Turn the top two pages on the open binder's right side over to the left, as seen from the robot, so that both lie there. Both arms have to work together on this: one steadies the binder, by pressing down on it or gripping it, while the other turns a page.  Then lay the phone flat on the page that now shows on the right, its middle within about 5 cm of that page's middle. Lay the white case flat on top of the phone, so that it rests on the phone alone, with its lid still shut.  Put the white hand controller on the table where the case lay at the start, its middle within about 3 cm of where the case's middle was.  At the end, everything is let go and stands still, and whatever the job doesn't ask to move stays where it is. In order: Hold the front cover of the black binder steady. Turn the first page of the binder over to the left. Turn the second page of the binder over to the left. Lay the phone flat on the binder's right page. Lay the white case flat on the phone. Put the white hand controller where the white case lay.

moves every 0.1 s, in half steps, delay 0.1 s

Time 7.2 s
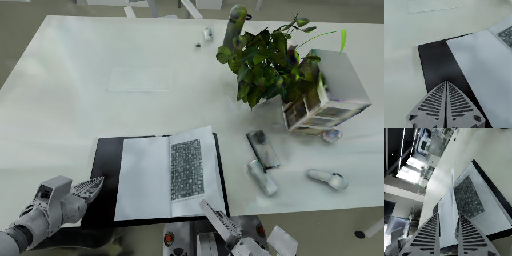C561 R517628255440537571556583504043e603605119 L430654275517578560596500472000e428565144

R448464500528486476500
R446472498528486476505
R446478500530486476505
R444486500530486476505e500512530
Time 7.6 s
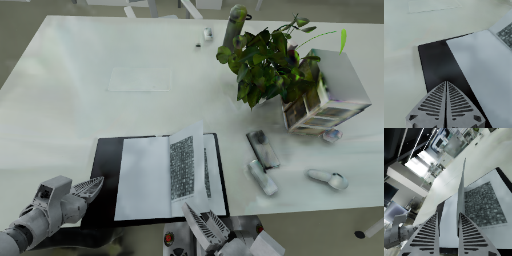C561 R505622254439533572568569525047e605608125 L430654275517578560596500472000e428565144

R442488500530488476500e496512532
R438494495528488476500
R442498500528488476500
R448502504528488476500
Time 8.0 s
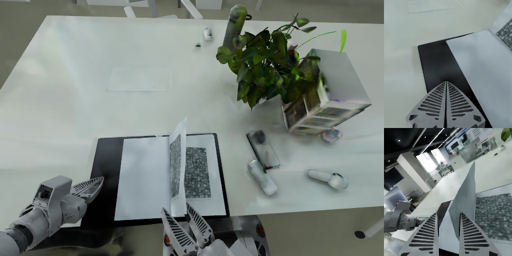C561 R493620253438528573575550544049e605610131 L430654275517578560596500472000e428565144

R448506504530488476500
R448510504530488478505
R448514504528486478505
R450518504530486476500
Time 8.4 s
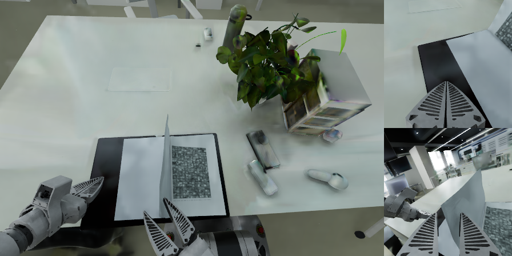C561 R483622253436524573576530557052e605613139 L430654275517578560596500472000e428565144

R452522504530488476500
R454528504530488478500e491504539
R454528504530488478500
R456534501528488478500
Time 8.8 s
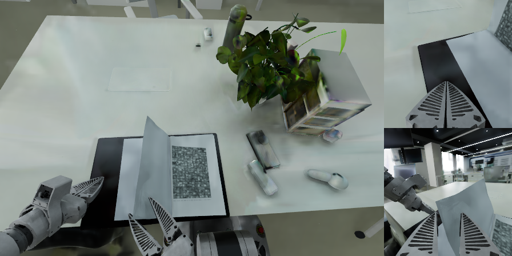C561 R473626252433520571573504568053e604614148 L430654275517578560596500472000e428565144

R460536503528488476500
R465540505528488474500
R467542506528488474500
R471544506528488476500
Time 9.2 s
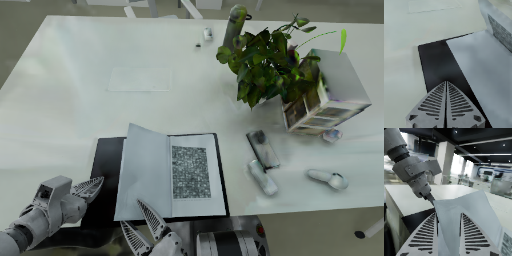C561 R464636252429518568564475573053e602614157 L430654275517578560596500472000e428565144

R474548504526488476500
R480550504526488474500
R484548505528488476500
R493530508517492485500
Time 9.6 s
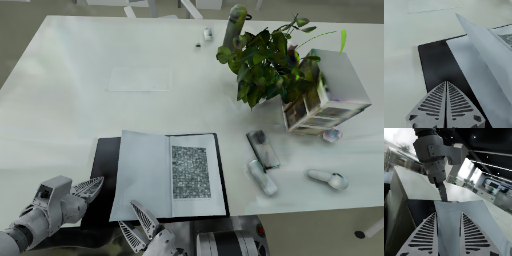C561 R460644251426518565552454572053e601614163 L430654275517578560596500472000e428565144

R506512496506498494500
R514504481
R513508483
R513506483e510502477
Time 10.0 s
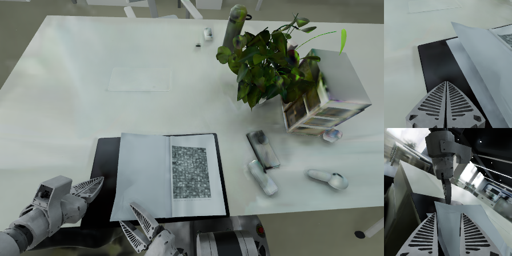C561 R460647250425517564548448570054e602614164 L430654275517578560596500472000e428565144

R514500481e512502475
R514504479
R513504485
R511504487
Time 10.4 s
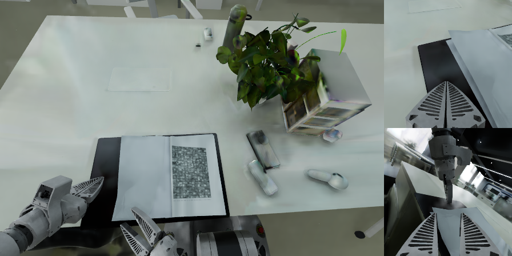C561 R461646246425517564549448570054e604614161 L430654275517578560596500472000e428565144

R511502489
R511502489
R511502491
R509504491
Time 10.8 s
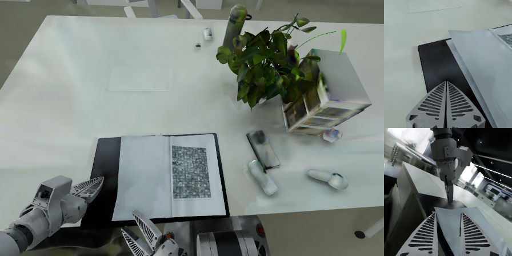C561 R463646244425517564548448570054e606615160 L430654275517578560596500472000e428565144

R509504493
R506504496
R506504498
R504502500
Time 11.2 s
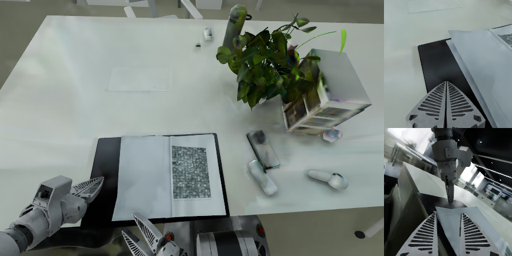C561 R463646243425517564548448570054e606615159 L430654275517578560596500472000e428565144

R504502500
R504502500
R504502500
R504502500
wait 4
R522496496487506511500
R547492492476512522500
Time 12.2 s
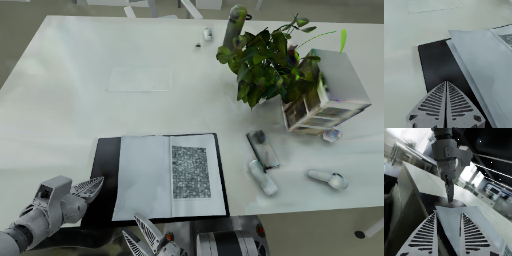C561 R465646243426517565550449570054e607615158 L430654275517578560596500472000e428565144

R557492486470512526500
R558492482470512526500
R557490484470514526493
R558492482470514526493
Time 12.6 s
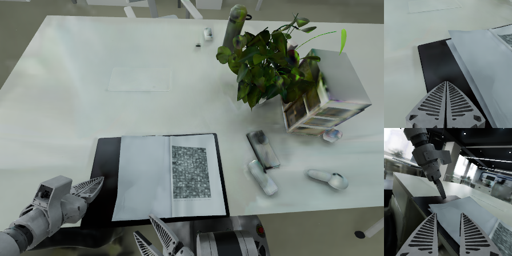C561 R477643241430518569565476572051e615614149 L430654275517578560596500472000e428565144

R557492484470514528493
R557492484470514528500
R557492486470514526495
R557492488470512526500e525482440
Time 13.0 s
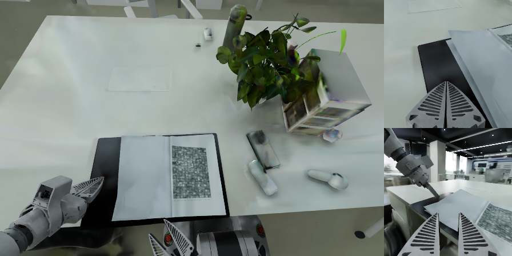C561 R487642239433520571573500569043e620612140 L430654275517578560596500472000e428565144

R557494490470512526500e523480442
R555496484470514528500
R555496488470514528500
R557498492470514526500
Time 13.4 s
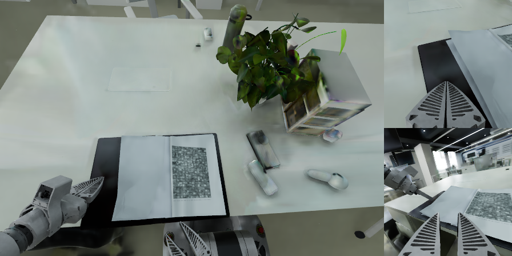C561 R500641238436524573577530557041e626608129 L430654275517578560596500472000e428565144

R556498496472512526495
R554498496472512526495
R556500498472514526500
R556500500470514526500
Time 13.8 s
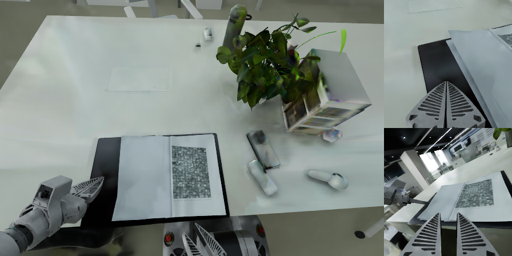C561 R511641238439528574574554541036e631604123 L430654275517578560596500472000e428565144

R556502502470514526500
R556500504472514526500e513476465
R556502506472514526500e511476467
R554506502470514528500
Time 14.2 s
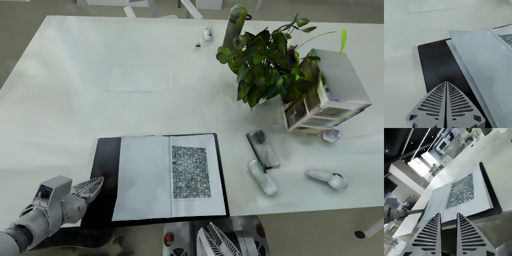C561 R522642239441532574567571523036e634601118 L430654275517578560596500472000e428565144

R552508502472514526500
R554506506472514526500
R551506510472514526500
R547506510474514524500
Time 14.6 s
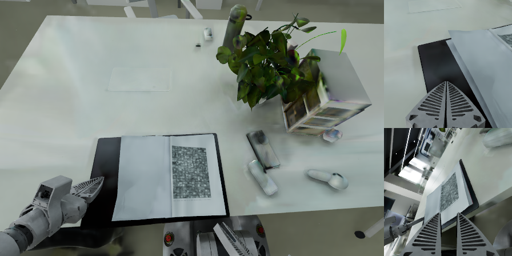C561 R532643240442536573554584501036e637597114 L430654275517578560596500472000e428565144

R530504504485508515500
R526504506487508513500
R527506508483508517500
R527506508483508517500
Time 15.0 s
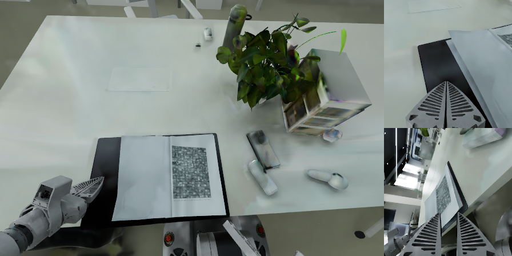C561 R539645242442539571543589486036e639595113 L430654275517578560596500472000e428565144

R516504503489506509500e496496494
R506506504491504507500e488502493
R502510506491506509500
R502514506491506509500
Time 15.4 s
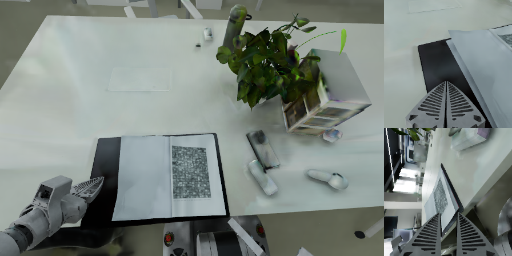C561 R541646243442541570535591476036e639595113 L430654275517578560596500472000e428565144

R502512506491504509500
R503508508491504507500
R503506510493504508500
R501508510493504508500
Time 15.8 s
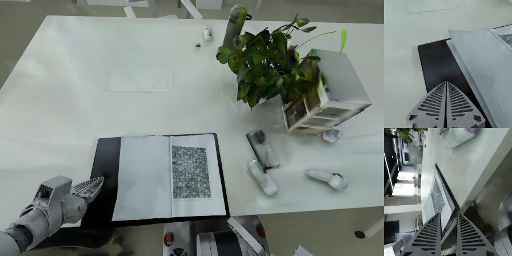C561 R541649243441542569529591470036e637596113 L430654275517578560596500472000e428565144

R501504508496504504500
R501500508
R502498506
R502496506
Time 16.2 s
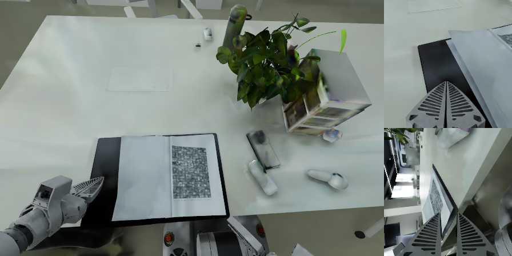C561 R541650243441543569528590467036e636596113 L430654275517578560596500472000e428565144

R502498506
R502498506
R502498504
hold
hold
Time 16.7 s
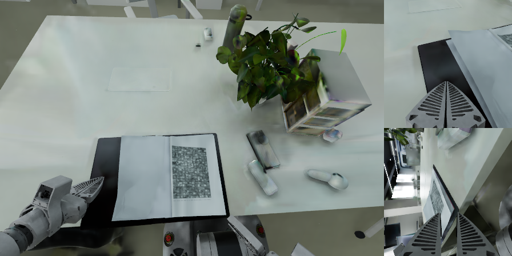C561 R541649244442542569527591468036e636597113 L430654275517578560596500472000e428565144

hold
R489500515
R476500528
R475498534
R477496532
R478494530
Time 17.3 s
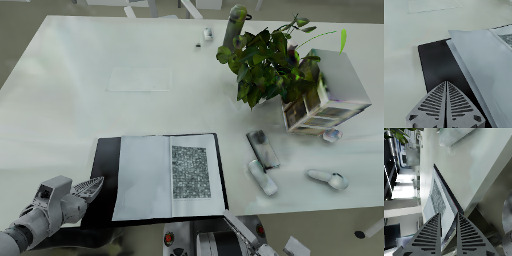C561 R537649248442543569527591467036e632601117 L430654275517578560596500472000e428565144

R476490530
R468468522506496494500
R463448511511492491500
R460434505519488485500
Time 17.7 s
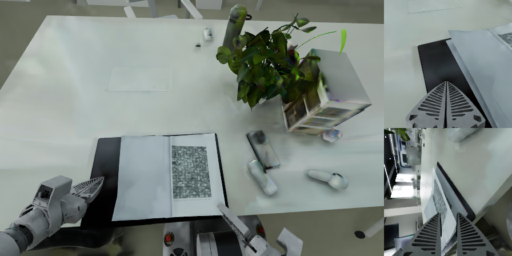C561 R531645253442543570531590471036e628605122 L430654275517578560596500472000e428565144

R460434501526484478500
R458440497526482476506
R454442498526484476506e488512523
R450448498528484476507e480514523
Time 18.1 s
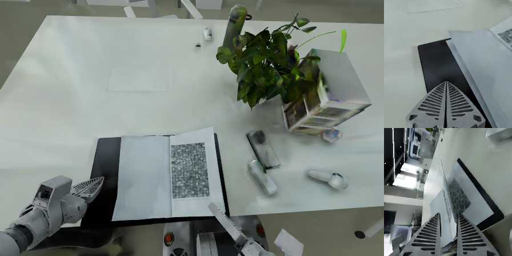C561 R523633253442540571548587491040e627607127 L430654275517578560596500472000e428565144

R446450496528484478500
R446458498528484478500
R444462500528484476500
R444470500528486476505
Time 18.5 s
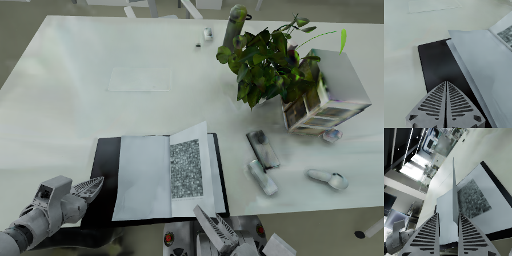C561 R514626252440536571560579510044e624609131 L430654275517578560596500472000e428565144

R442474500528486476505
R442482500528486476505
R440484501530488476500
R440492501530488476500e468510526
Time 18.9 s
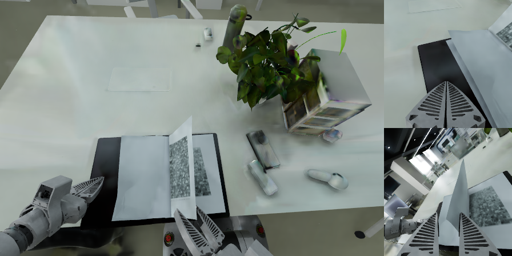C561 R502621251439532573570564531049e620612139 L430654275517578560596500472000e428565144

R440496499528488476500e466508525
R438502495528486476500
R440506499528486476500
R444510502528486476505
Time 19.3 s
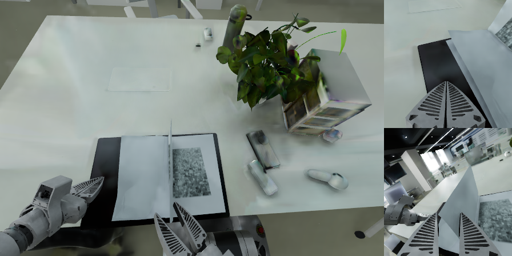C561 R490620251438527573576544548050e615614145 L430654275517578560596500472000e428565144

R444512502528486478505
R446518502530486478500
R448522502530486476500
R450524504530488476500
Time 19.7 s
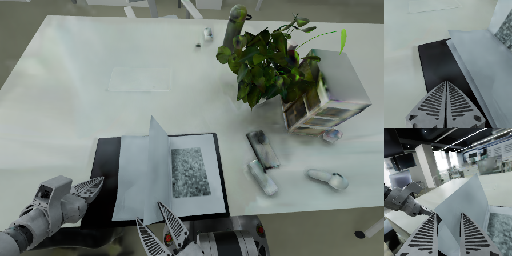C561 R479623250434522572575521562054e612615153 L430654275517578560596500472000e428565144

R452528504530488476500e478500530
R454536502530488476500e478500528
R456540499528488476500
R460542501526488476500
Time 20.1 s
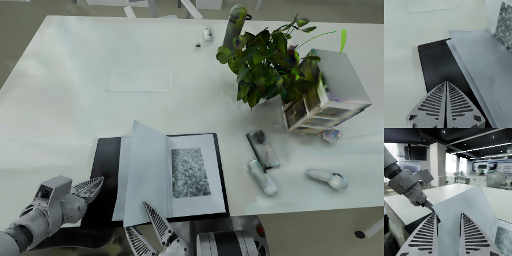C561 R469630249431518570570491571054e608615160 L430654275517578560596500472000e428565144

R464542503526488476500
R468546504526486474500
R472548504526486474500
R480552504528488474500
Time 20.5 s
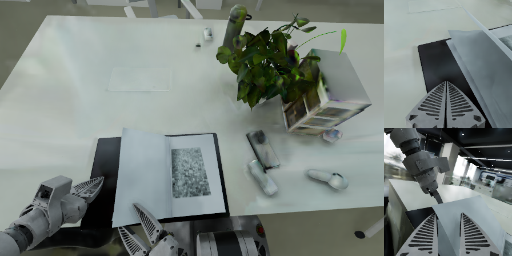C561 R462637249428517567561470573054e605614166 L430654275517578560596500472000e428565144

R482554505528488474500
R490534505515492483500
R502512494504498494500
R514508479
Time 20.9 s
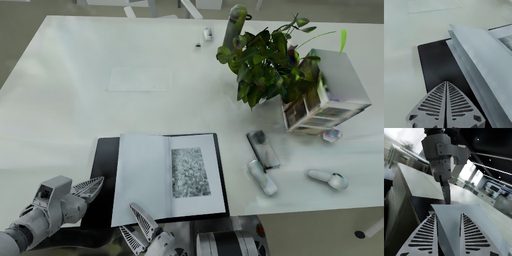C561 R459645249426517565551452571054e604613171 L430654275517578560596500472000e428565144

R514510481
R513508483e510504479
R514504481e512504477
R514506479
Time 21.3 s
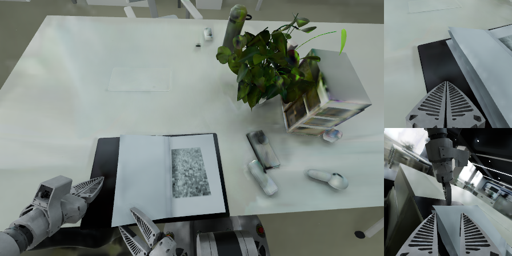C561 R461644245426517565551451571054e606614169 L430654275517578560596500472000e428565144

R511506483
R511506485
R509506487
R509504489
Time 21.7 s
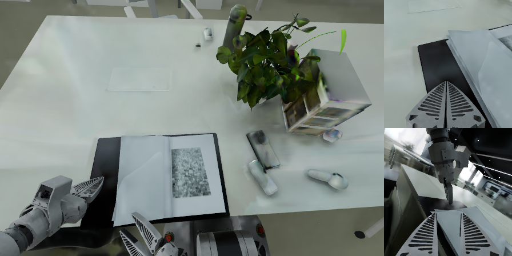C561 R463644243426517565551451571054e608614167 L430654275517578560596500472000e428565144

R509504489
R509504489
R507506492
R506506496
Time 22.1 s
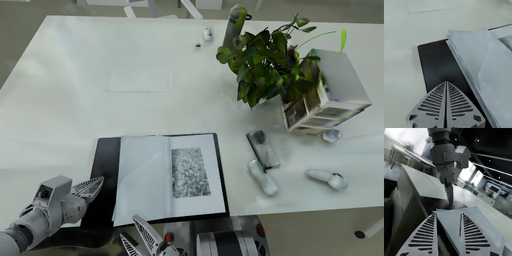C561 R464644241426517565551451571054e609614166 L430654275517578560596500472000e428565144

R504506498
R504506498
R504506498
R504506498
R502504498
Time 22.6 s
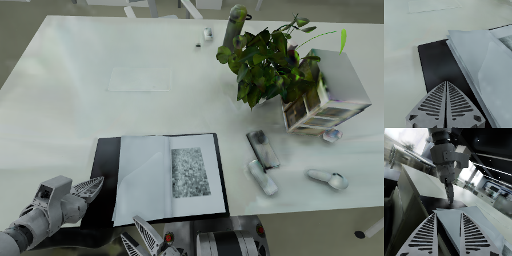C561 R464644240426517565551451571054e609614166 L430654275517578560596500472000e428565144

hold
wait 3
R516476499 L500478496
R534452497498500500500 L500456496
R551458510488502495510 L502444494500502500514
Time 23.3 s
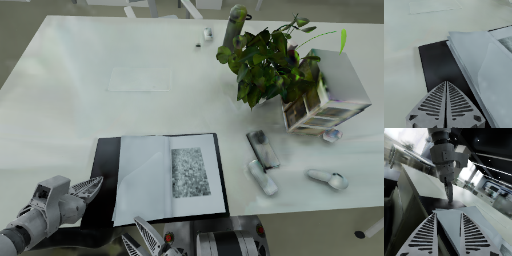C561 R466641240426517565551451571054e611614166 L430651275517578560596500473000e428564144

R560474527481504490510 L505446490500502500505
R562482533477506488513 L501448484500502500508
R562486533477506488508 L500452480
R562490533475504488512 L496456472498502500516
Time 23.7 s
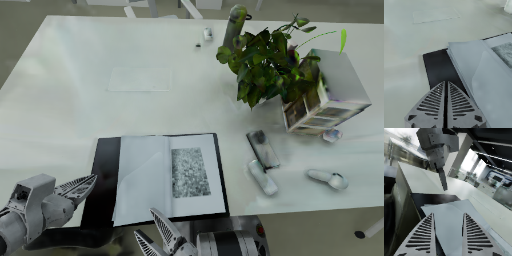C561 R479635246431532565551458575069e617614168 L429639273517578561596500472007e427560140

R560492533475504488508 L495458465498502500514
R559492535475506488512e483500513 L495464460498502500524
R558490535475506490508e471500518 L491468457498500500518
R554492530475504490511 L490472453498500500528
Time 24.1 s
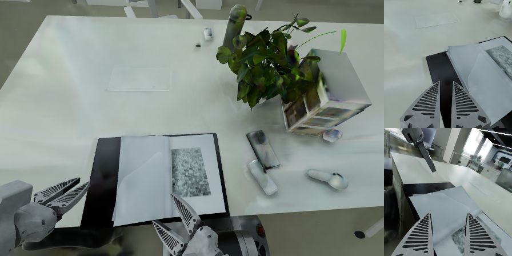C561 R491634254436547561551466579082e616613172 L427630268518577561596500472030e427557136

R554492530477504490508 L490474453498500500520
R555488536479506490510 L490476453496502500528
R554490534479508492507 L490474453496502500520e503474464
R574488556479512488509e535444641 L494486469498500500511
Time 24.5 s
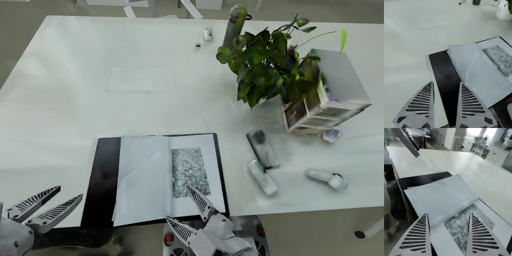C561 R501634257441561553552478583095e613611182 L423622259517578561596500472068e427554129

R589486569477516488506e536438635 L505504484
R598484576477518488507e535438619 L504502496
R602480578477522488500e532440601
R596482576481522490505e553432592
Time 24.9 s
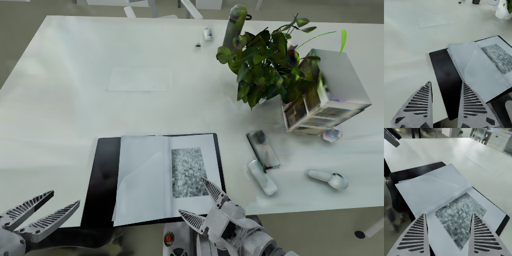C561 R512635263448570549556484582103e618603197 L424622257518578560596500472069e427553127

R587486571483522493500e594400602 Le498484498
R581488570488522495500 Le498482498
R580478578494524496500 L496504498
R572492556492522497500e559432535 L498500500
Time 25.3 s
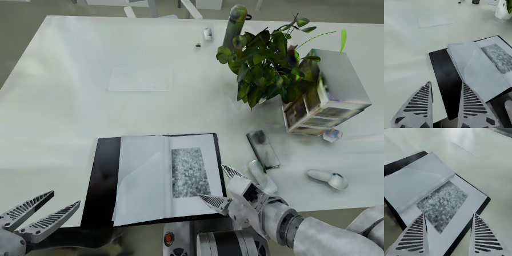C561 R527635273458579545565492576106e631589212 L424622257518578560596500472069e427551126

R572486560494522500500
R568494551492522499500
R565500543490522499500e537454515
R567498545492522497500e535452515
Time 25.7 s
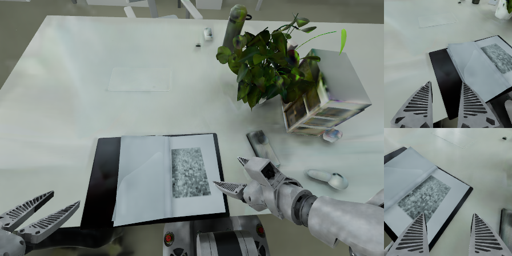C561 R541635281466583545575495566106e640580216 L424622257518578560596499472069e427551126

R566490551494522500500 Le498484500
R566492549492522499500 Le498484500
R567498545490522499500 L500504498
R565498545492522499500e521458510
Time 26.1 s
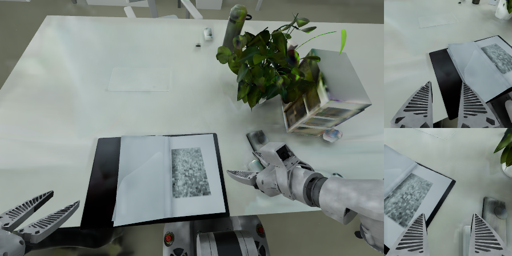C561 R555636290475586544584498554106e646572218 L424622257518578560596500472069e427549126

R565498543492522497500e521456512
R564488551494522500500
R564492551494522500500
R565502543490522499500
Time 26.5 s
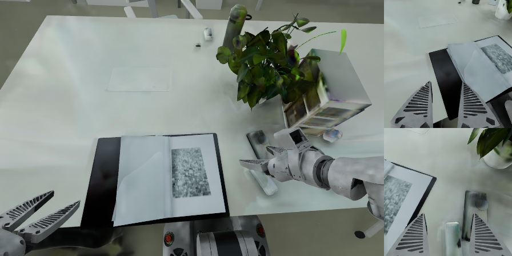C561 R567637296481589542590498543106e648566219 L424622257518578560596500472069e427549126

R563504541490520499500e507462513
R536500527496512500500e511460511
R529486534500512502500 Le498486500
R530492530496512502500 Le498486500
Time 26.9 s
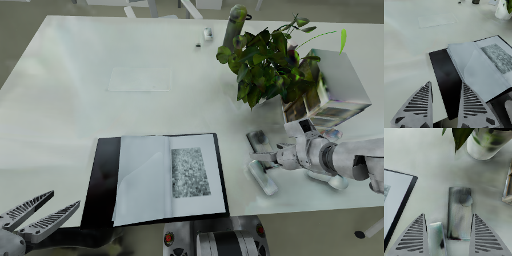C561 R577640302487591538594499533106e650562220 L424622257518578560596499472069e427549126

R534502527494512500500 L498506498
R517502515496508500500e503472508
R505508510e506472506
R500496522504504504500
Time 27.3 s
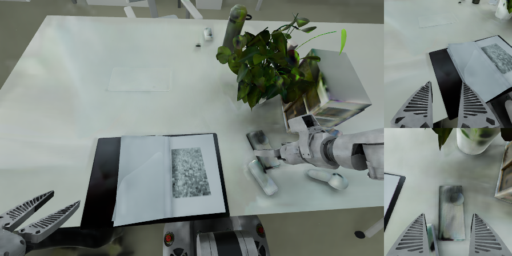C561 R583642304491593535596499528106e649559222 L424622257518578560596500472069e427547126

R502502520
R503510510
R502512506e500484506
R500510506498504502500e500480506
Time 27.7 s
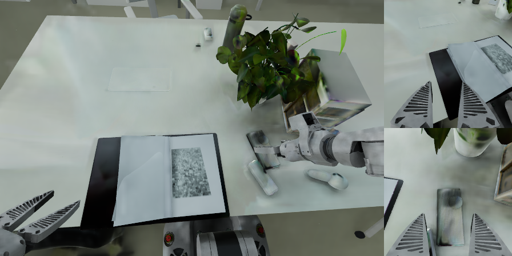C561 R584644306490593536596499527106e650557222 L424622257518578560596500472069e427547126

R498492520
R495496514
R497504508
R497502508
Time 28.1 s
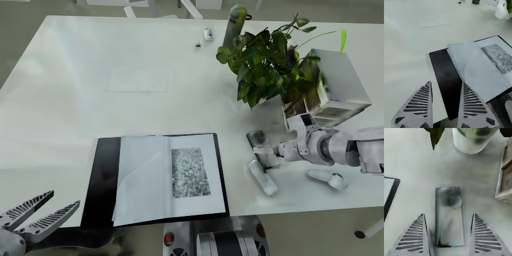C561 R585646307491593536597500526106e650555223 L424622257518578560596500472069e427547126

R498502504e502484504 Le498488500
R498500504e502484504 Le498488500
R491484513 L500504496
R489488507
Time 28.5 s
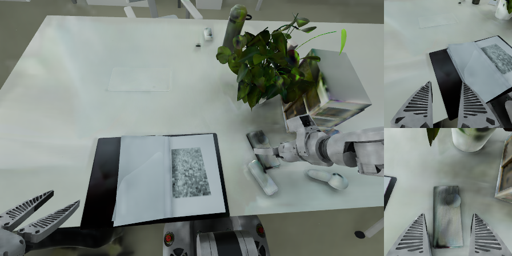C561 R585647307491593536597499526106e650554223 L424622257518578560596500472069e427546126

R492490505
R496496502
R498498502
hold
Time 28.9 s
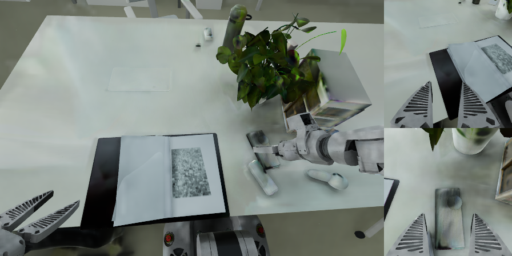C561 R584646308490593536597500525106e650554223 L424622257518578560596500472069e427546126

hold
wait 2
R498520504500496500500
R496540506500492500500
R500546502500494498495
